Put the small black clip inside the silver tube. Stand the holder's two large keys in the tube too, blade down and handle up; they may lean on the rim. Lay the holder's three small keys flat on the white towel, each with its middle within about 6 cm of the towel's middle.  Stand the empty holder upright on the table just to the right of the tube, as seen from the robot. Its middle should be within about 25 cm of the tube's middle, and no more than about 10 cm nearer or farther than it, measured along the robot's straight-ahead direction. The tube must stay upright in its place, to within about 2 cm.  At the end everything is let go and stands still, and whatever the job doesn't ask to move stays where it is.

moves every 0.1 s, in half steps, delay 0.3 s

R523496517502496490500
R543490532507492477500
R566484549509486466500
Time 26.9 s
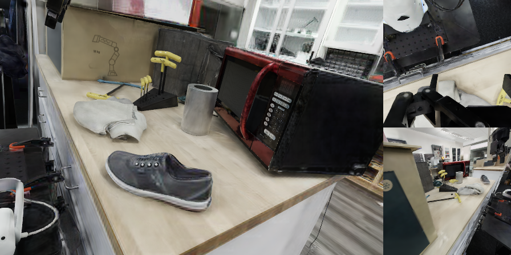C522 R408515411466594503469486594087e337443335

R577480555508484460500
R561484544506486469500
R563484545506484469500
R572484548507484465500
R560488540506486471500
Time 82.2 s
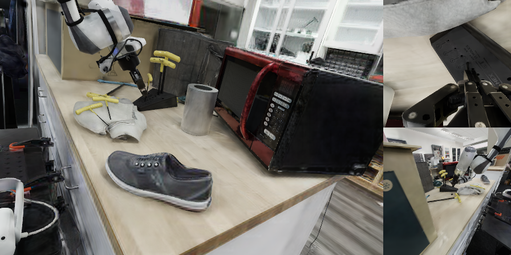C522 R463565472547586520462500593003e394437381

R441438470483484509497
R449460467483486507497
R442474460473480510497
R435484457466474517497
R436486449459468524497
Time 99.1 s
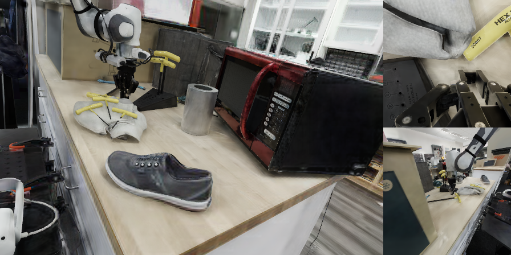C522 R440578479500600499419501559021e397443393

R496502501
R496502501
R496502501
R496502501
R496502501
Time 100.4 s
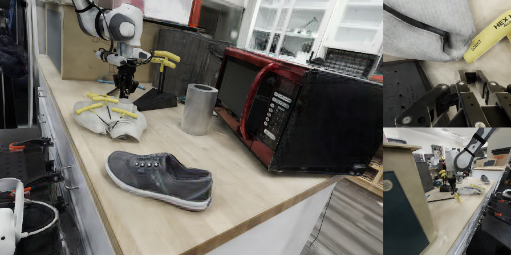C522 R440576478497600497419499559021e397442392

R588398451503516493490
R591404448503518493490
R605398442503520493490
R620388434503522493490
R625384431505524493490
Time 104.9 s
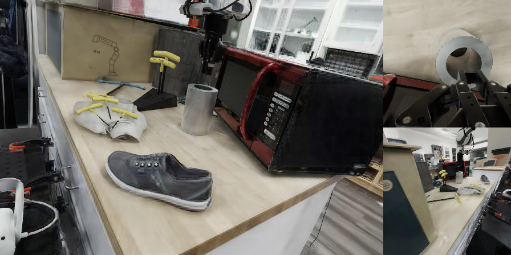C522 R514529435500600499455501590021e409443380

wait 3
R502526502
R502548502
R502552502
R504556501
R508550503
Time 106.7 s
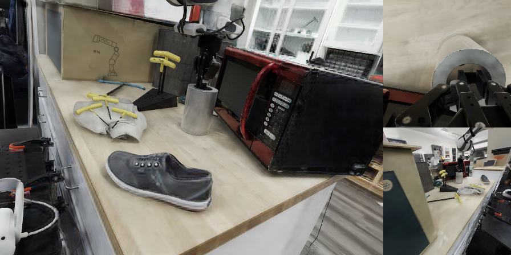C522 R513542434499600499456501590021e410444380

R515512506
R515510506
R513508506
R511506504
R509502505
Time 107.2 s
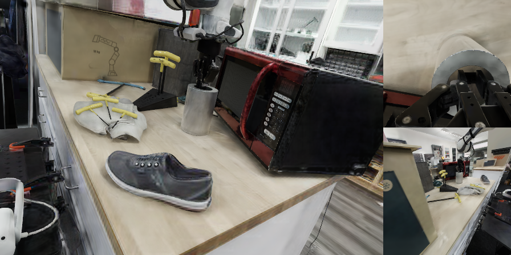C522 R513544434500600499456501590021e411444380

R507498503
R507496503
R502496502
hold
hold
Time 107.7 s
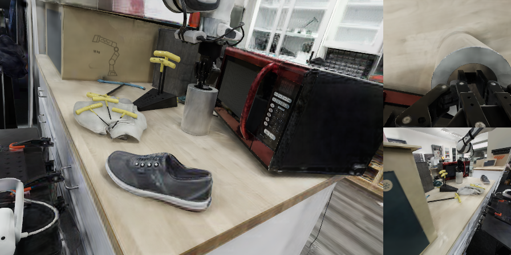C522 R514546434500600499456501590021e412445381

hold
hold
hold
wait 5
R500500500500500500514
R500500500500500500509
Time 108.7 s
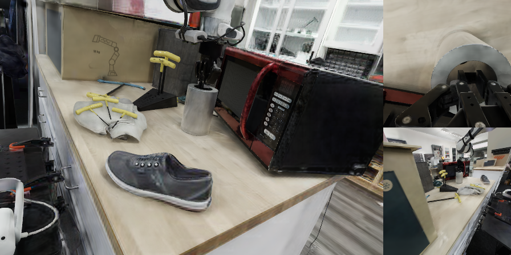C522 R514545435500600499456501590021e412445381

R500500500500500500509
hold
hold
hold
hold
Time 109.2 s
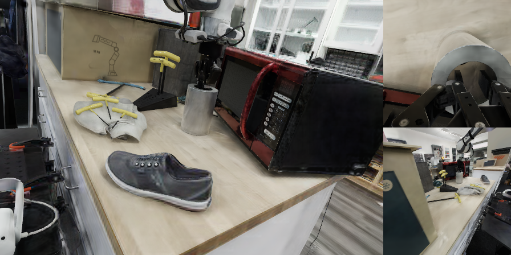C522 R514545435500600499456501590029e412445381

hold
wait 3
R500464500
R500428500
R494390511502504498500
R483364521501508496500
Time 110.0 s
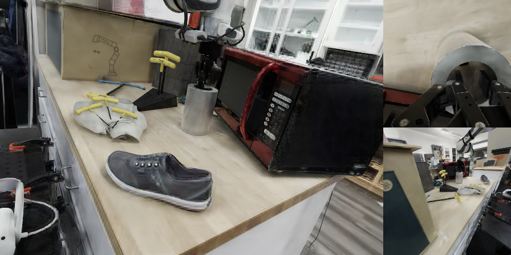C522 R514545435500600499456501590029e411445381

R466382541501518492500
R452412558501526490500
R449446564501530490500
R445466569499532490500
R443474567498534488500
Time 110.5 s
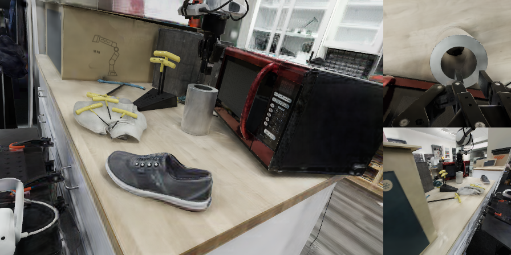C522 R513527439502600499461502592029e408443380

R445474563500534488500
R441474565500534488500
R441472565502536486500
R443476563502534486500
R441480565500534486512
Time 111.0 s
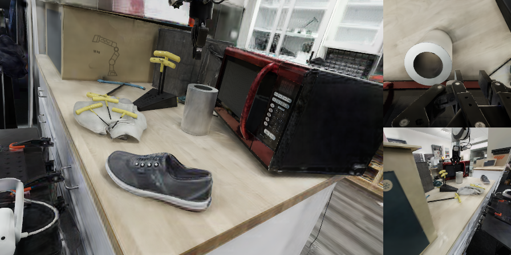C522 R504519454510599497484505599029e402441383

R441484567500536488512
R443486567500534488510
R445488569500534488500
R448490572500534488500
R452496574500534488500
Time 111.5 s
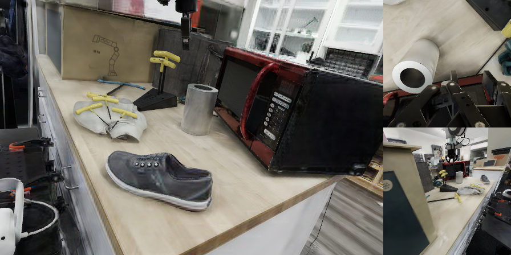C522 R494516467517598493505506600041e398440386

R453502578500534488500
R455508579501534490500
R459510577501532490500
R472508559501524494500
R477508552499520494500
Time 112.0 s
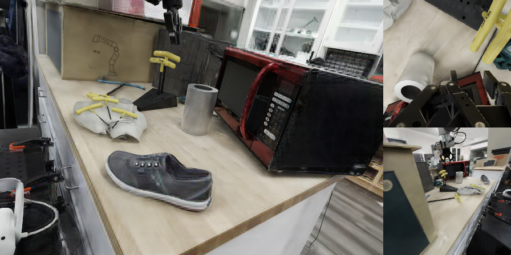C522 R484513480524596489528504596042e396441390

R482506543499518496500
R484506541499516496500
R483506539500514498500
R485508535500512498500
R488508530500510498500
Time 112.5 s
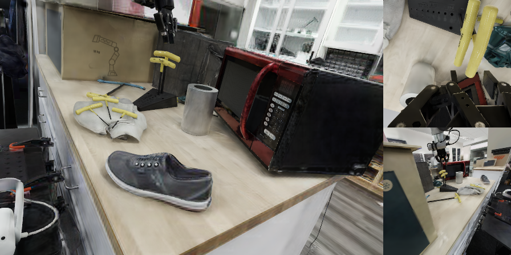C522 R477514490528595485543502590042e396444397

R490506526500508498500
R489506524500506500500
R489506522500506500500
R491506520
R492506515
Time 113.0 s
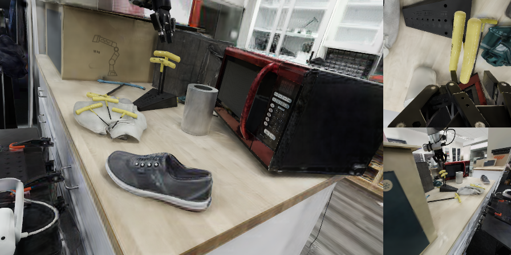C522 R475514495529594482550501587042e396447401

R496508511
R497506508
R499506506
R499506504
R499506504
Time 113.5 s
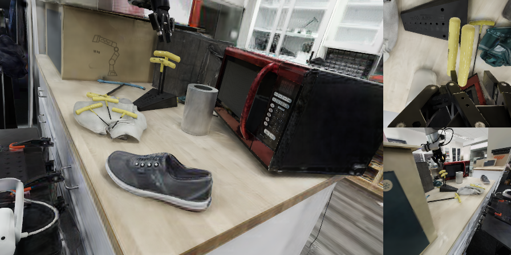C522 R474514497529594482552500585042e397448403

R497506505
R496506503
R496504503
hold
hold
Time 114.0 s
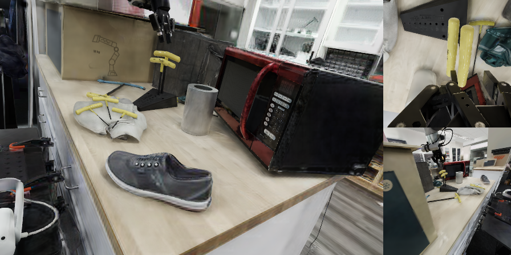C522 R474515498529594481552501585042e397449404

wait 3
R503520493
R507536491
R509540491500496500500
R510546488
R515544490
R515538490
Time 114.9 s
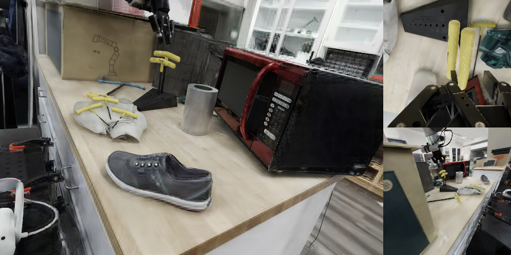C522 R473517498529594481552502585042e397449404

R513530490
R513524492
R513522492
R513522492
R515524492
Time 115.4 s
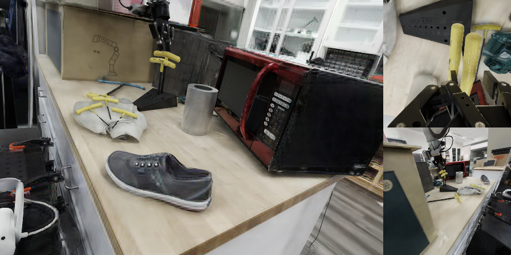C522 R474523497528594480551503586042e398449404

R515526492
R513522492
R511516494
R509510495
R510506497
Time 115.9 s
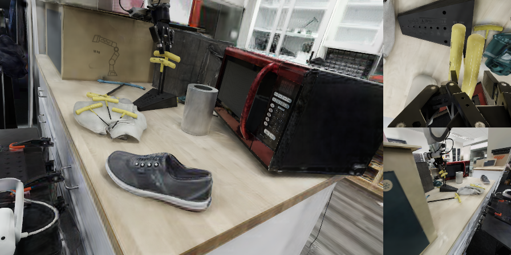C522 R475526496528594480551503586042e398449404

R510506497
R510506497
R507506493
R505502491
R501496492
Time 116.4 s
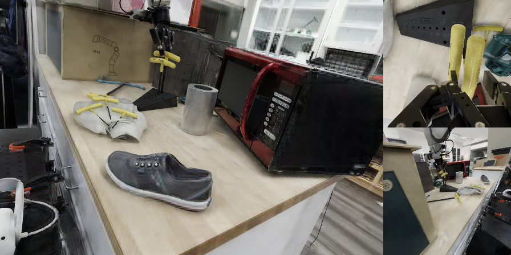C522 R476527496528594481551502586042e398449404

R497492494
R495492497
R496494499
hold
hold
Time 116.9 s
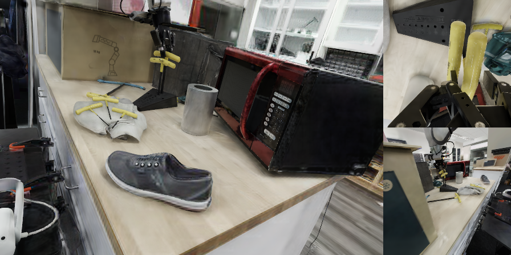C522 R477528495529594482550501586042e398449403

R500504502
R500504502
R501502504
hold
hold
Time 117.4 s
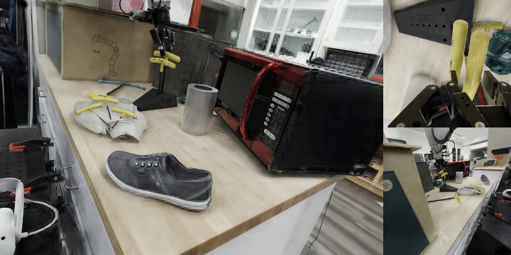C522 R476527495529594482550501587042e398448403

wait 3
R501500504500500500460
R501500504500500500460
R501500504500500500460
R501500504500500500470
R502500502500500500479
R502500502500500500479
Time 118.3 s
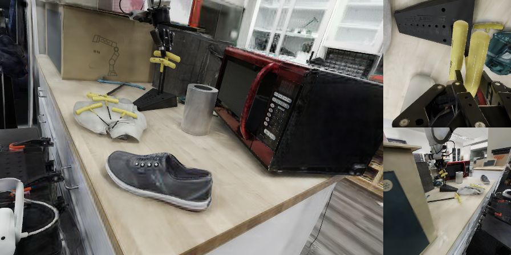C522 R476528495529594482550501587025e398448403

R502500502500500500479
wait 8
R500482502
R500464502
R500446500
R498432498
R493410495500500502490
R491394491502498502490
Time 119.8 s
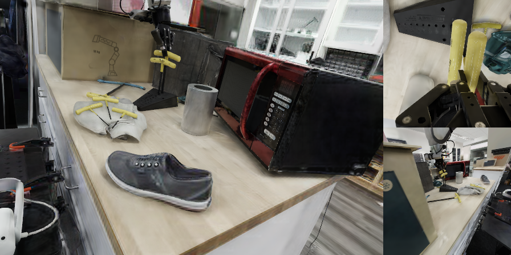C522 R477525496530594483550500586021e398448403

R483378478515496494490
R473366466528496486490
R460358445536496481490
R451358426539496478490
R446360407539498478490
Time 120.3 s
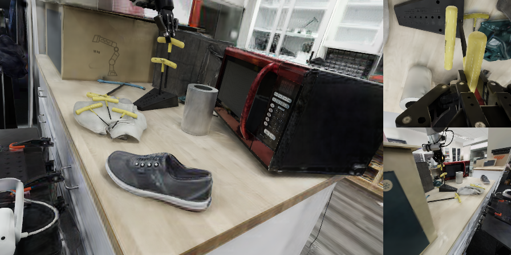C522 R479511497533593487552494586021e396447400

R442366395539500478490
R462384380534496481490
R481404369528492484490
R509452371515488492490
R531492382504484497490
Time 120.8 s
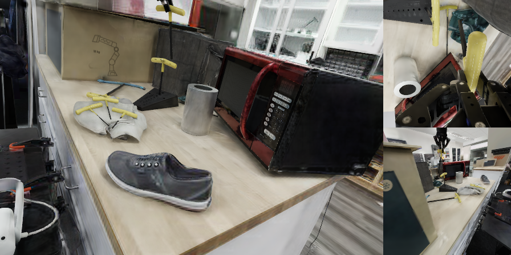C522 R473480490547587512546464581021e383435379

R543520397496480503490
R534526428497482505490
R535526434497482505490
R537522434497480505490
R542518427495478505490
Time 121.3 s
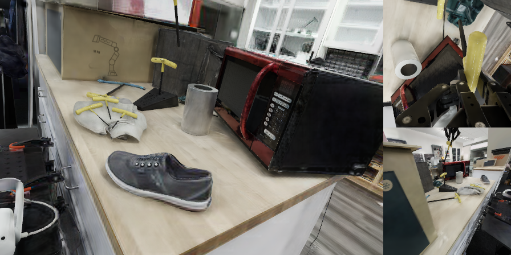C522 R479473472550585517541459581021e375431365

R533512436496482503490
R535512434496482503490
R535512434496480503490
R540516427497478505490
R531512439499480504490
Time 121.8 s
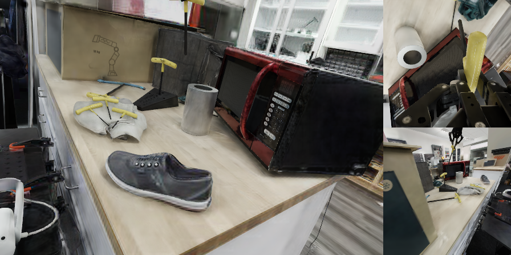C522 R490477461547587517536464586021e377431363

R533514436499480504490
R535516434496480503490
R540520429494478503490
R532518443496482503490
R534520440498482502490
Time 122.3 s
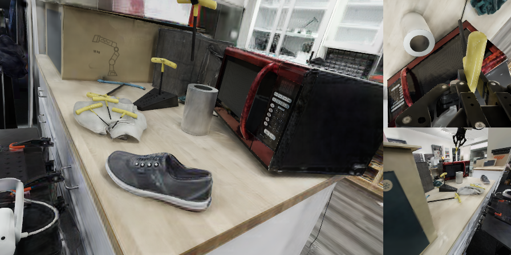C522 R499479449543589517528469591021e378432361

R535522438496480503490
R538522432497478505490
R532518441498482502490
R529516447498484502490
R522512456498484502490
